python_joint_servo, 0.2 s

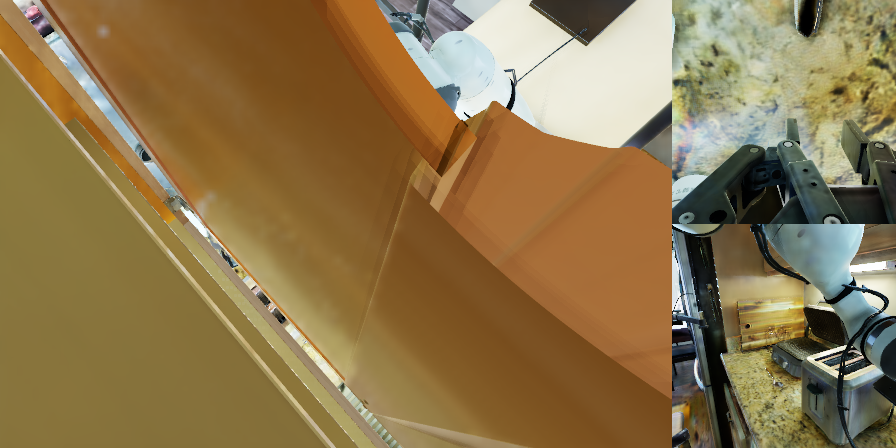R joints -18 35 -2 -103 9 151 -11, 664 -233 314, 20 -2 -98, 28 96 4, 37. Camera 705 218 1484, -25 -25 -93, -72 70 0
arm.servo_j([-0.313, 0.615, -0.031, -1.803, 0.154, 2.627, -0.185])
arm.gripper.move(0.037)

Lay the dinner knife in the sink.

arm.servo_j([-0.296, 0.589, -0.057, -1.789, 0.108, 2.433, -0.162])
